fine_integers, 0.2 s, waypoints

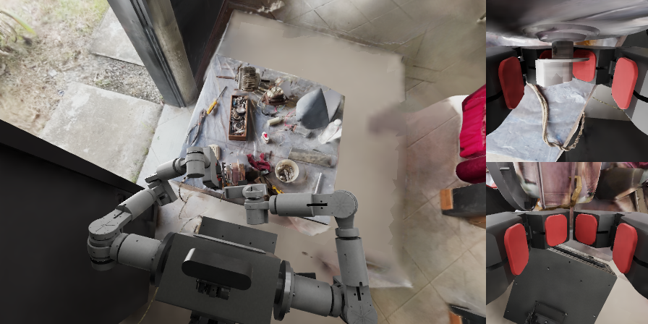R 349 39 104, 19 18 -97, 33 -94 -11, 2. L 392 167 45, 2 -10 -99, -96 -29 1, 1. Camera 128 -36 1303, 30 7 -95, 23 -97 0
34949,3911,10355,-29384,-4877,-3324,186,39225,16688,4497,24628,-18341,1226,138

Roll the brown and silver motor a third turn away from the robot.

34664,3515,11253,-29454,-4863,-3479,0,38646,16243,4629,24698,-18244,1233,0
